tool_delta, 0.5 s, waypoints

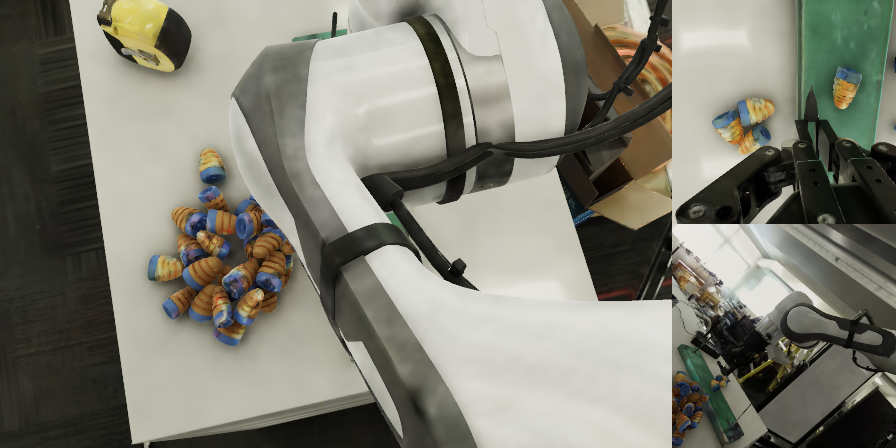R 50 629 247, 0 100 -1, -98 0 -18, 13. Camera 700, 0 97 26, 100 0 0

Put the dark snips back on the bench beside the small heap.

R597438541500499498489
